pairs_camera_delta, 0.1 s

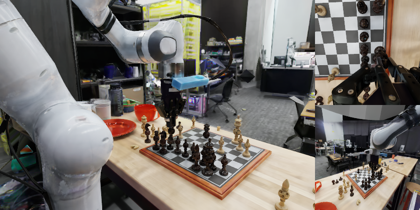R 50 67 706, 3 97 24, -77 18 -62, 14. Camera 395, -1 -97 -25

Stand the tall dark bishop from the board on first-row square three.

position x=-2 y=+22 z=+12 rotation rx=+0.3 ry=-1.6 rz=+0.6 grip=-14
